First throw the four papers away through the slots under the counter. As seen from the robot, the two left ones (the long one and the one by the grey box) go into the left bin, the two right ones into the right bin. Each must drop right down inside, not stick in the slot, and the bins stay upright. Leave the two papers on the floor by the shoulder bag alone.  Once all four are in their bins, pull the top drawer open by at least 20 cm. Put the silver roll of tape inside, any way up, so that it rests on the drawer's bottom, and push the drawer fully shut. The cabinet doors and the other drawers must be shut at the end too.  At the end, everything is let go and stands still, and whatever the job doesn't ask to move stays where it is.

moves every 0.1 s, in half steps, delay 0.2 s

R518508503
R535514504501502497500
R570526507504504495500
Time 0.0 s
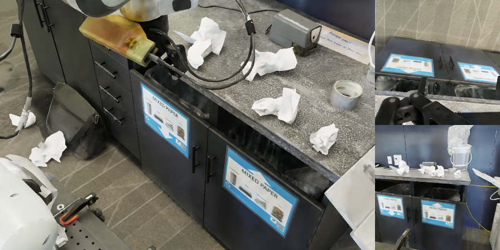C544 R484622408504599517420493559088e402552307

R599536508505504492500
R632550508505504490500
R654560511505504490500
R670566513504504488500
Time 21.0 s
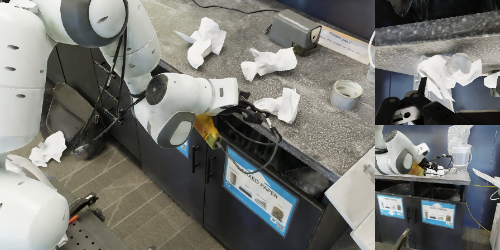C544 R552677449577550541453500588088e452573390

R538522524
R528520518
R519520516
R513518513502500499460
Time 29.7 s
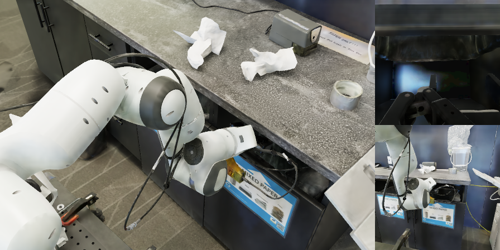C544 R562726469566544561432500573071e474625399

R497492499502500499505
R497496499
hold
hold
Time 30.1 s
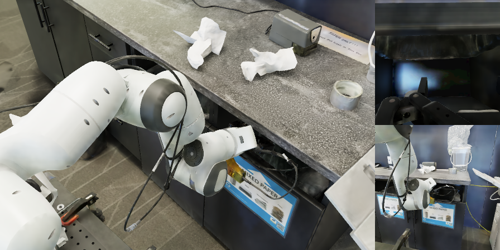C544 R563725470567542562432500573089e475626399

hold
hold
hold
hold
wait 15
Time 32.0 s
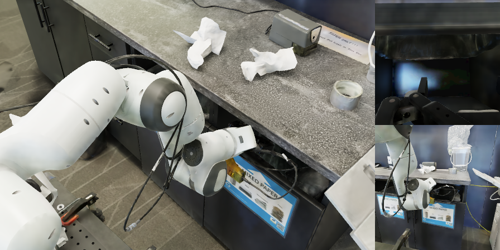C544 R562725470567542562432500573089e474626399

hold
R487500487496500505500
R472498473493500507500
R450492453487500513500
R429484438484500517500
R416472427484498519500
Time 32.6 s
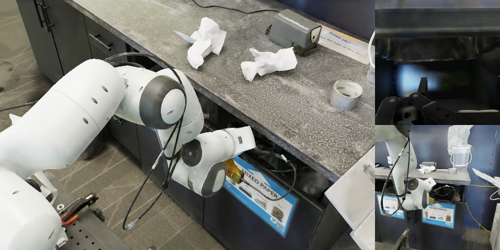C544 R561725468566544560433500574089e474623399

R407464421482498520500
R405456418484498519500
R407452417485498518500
R412448425487498517500
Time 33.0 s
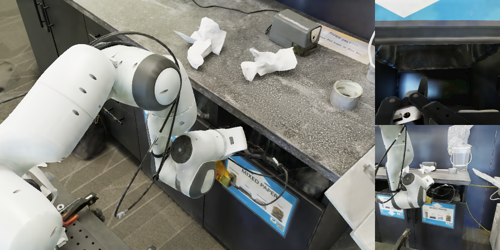C544 R551723459563553557433501574089e472611399

R419446433488498515500
R425436454491496512500
R429430473492494510500
R430414505494492506500
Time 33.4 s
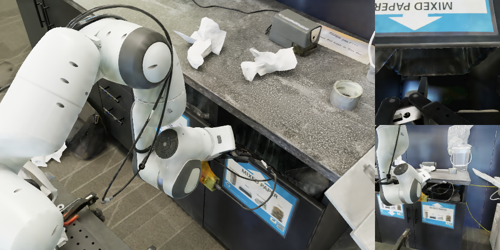C544 R539717449559560553433500574089e468596396

R432402527495490503500
R428384551496488500500
R427370564496488500500
R426364578496488500500
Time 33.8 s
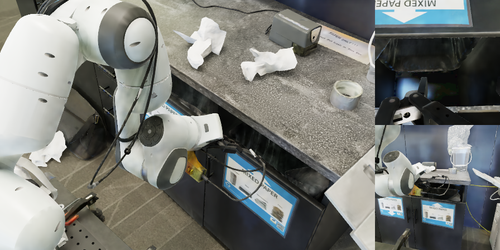C544 R528705450556562555430499572089e461582393

R424362586496488500500
R432370603497486499500
R438382618497486499500
R454402636497486499500
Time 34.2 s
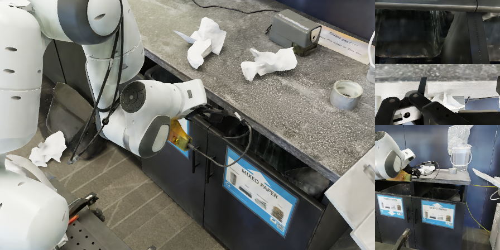C544 R516686463553561559426499567089e449568387

R469418655497484499500
R485436667496486498500
R499450670496486498500
R508462659498488497500
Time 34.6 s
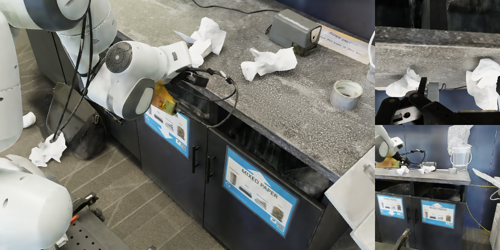C544 R505671481547561563421498561089e439561383

R512472650498488497500
R517484631499492494500
R519488615499494494500
R519492596499494494500
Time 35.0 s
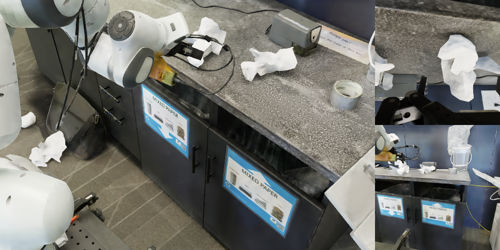C544 R502664500542562566417497556089e435563386

R517494581499496494500
R519498558497496495500
R521500541
R519500531
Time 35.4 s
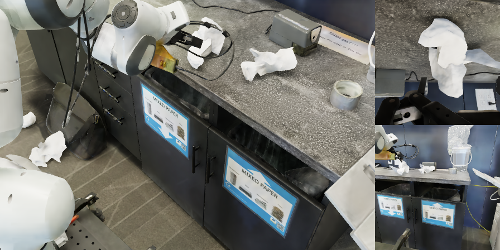C544 R501662511541562567416498554089e434566390

R520500525
R519500523
R518500522
R517500520
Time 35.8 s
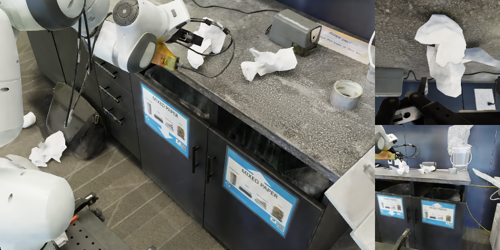C544 R501662513541562567415499553089e434568391

R510500517
R505500511
R500500504
hold
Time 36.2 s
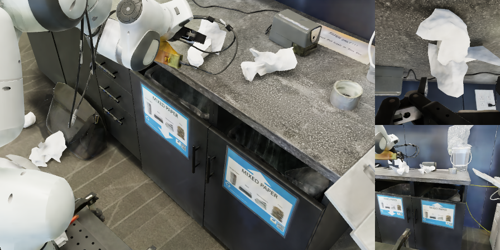C544 R504663515542562567415500553089e434569393

R500498496
R500498496
R500498496
R500498496
R498498497
R498498497
R498498497
R498498497
R498498497
R498498497
R498498497
R498498497
R498500497
R498500497
R498502497
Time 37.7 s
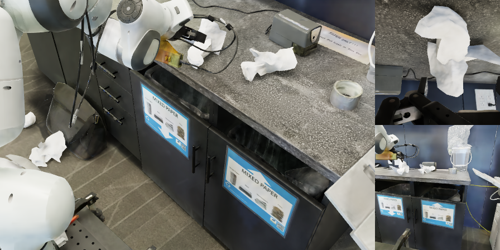C544 R504662516542562567415500553089e434570394

R498502497
hold
hold
hold
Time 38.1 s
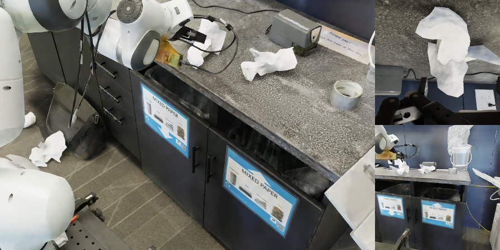C544 R504663515542562567415500553089e434570393

hold
R507508512502500499500
R516516523505498497500
R529530536507498496500
R542542549510496494500
R552552557512498493500
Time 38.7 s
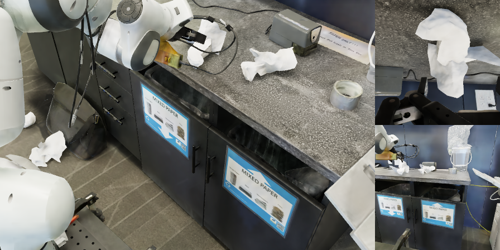C544 R504663515541562567415500553089e435570394

R554560561514498492500
R544562557512498493500
R535560554513500494500
R525556545512500497500
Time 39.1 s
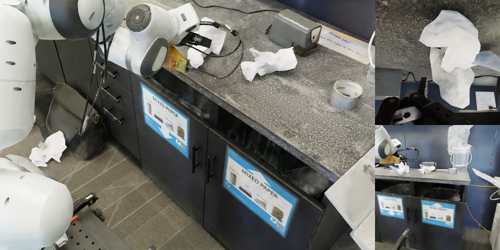C544 R508669519541560568414501551089e440576397

R520550540511500498500
R516546534512500500500
R514544531510502501500
R515540528510502501500
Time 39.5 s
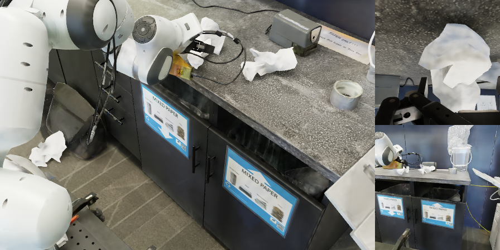C544 R511677522542559569414502550089e443583402

R514536527509502499500
R513526525509500499500
R512518523509500499500
R512510519510502501460
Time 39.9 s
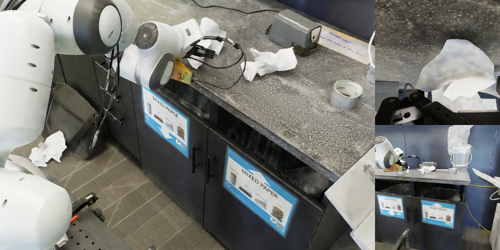C544 R511682524542559569414502551089e444587404

R512508519510502501460
R509506518510502501460
R508508516509502499460
R508510514507500500460
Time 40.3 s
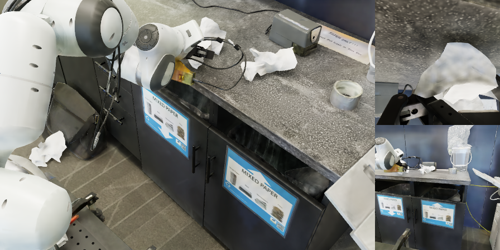C544 R512683524542559569414502551072e445588404

R506510510504500500460
R504504507503500501460
R501504502500500500460
R497504499500500500461
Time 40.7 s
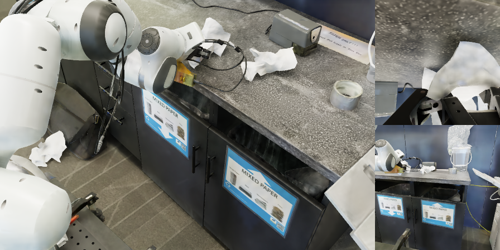C544 R513683526542556571414500551040e446591405

R496504498498500501461
R496502498
R496502498
R496502498
R496502498
R496502498
R496502498
R496502498
R496502498
R496502498
R496502498
R496502498
R498502497
R486492485
R475480475500500500490
R456466454
R442454437
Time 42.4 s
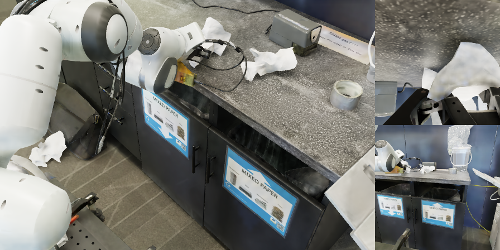C544 R513683527542556572414500551039e446591405

R426448414
R415446395501500497490
R404452378499500498490
R399460365
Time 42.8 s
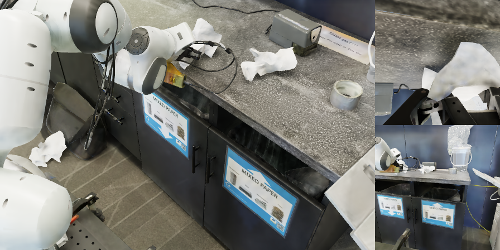C544 R505682522541557571413499550039e443585403

R396464357498498497490
R392468355498498497490
R399468362497498495490
R407466372498498497490
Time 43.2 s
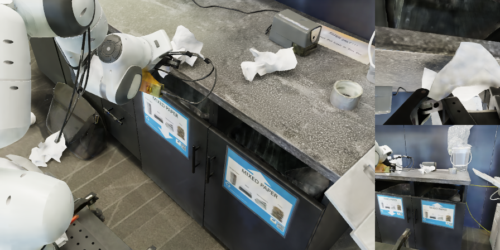C544 R486680506539559571413498549039e434573396

R422476393
R437484409500496496490
R460508431499498494490
R476526446501498494490
